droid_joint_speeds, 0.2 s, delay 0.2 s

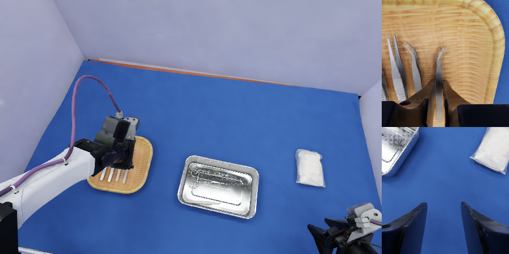R joints -30 48 33 -35 -46 -39, 237 -316 142, 74 40 -54, 47 -88 0, 44. L joints -11 100 57 -23 -4 -10, 345 242 26, 40 0 -92, 0 -100 0, 9. Camera 143 -1 749, 45 7 -89, 17 -99 0

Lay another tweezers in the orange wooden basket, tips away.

[0.00, 0.00, 0.00, 0.00, 0.00, 0.00, 0.50, 0.00, 0.00, -0.01, 0.01, 0.00, 0.00, 1.00]
